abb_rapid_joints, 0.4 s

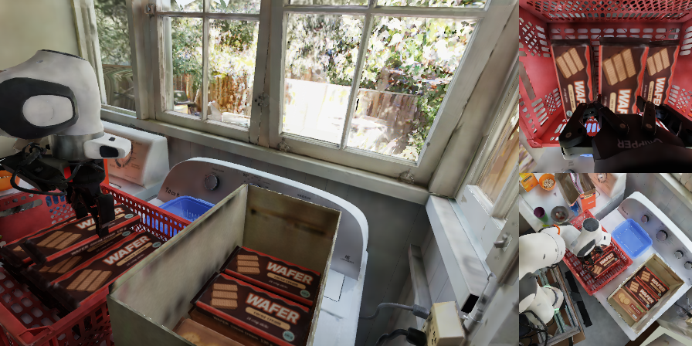R joints 14 -5 11 -157 0 152 13, 358 168 120, -1 -1 -100, -21 98 -1, 75. Camera 240 -392 482, 70 60 -38, 68 -73 11
MoveAbsJ [14.0,-5.2,11.3,-156.6,-0.3,152.0,13.0], vmax, fine, tool0;
g_MoveTo 75.4;

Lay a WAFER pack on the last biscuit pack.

MoveAbsJ [10.7,-25.3,8.5,-153.4,2.3,128.8,23.4], vmax, fine, tool0;
g_MoveTo 36.0;
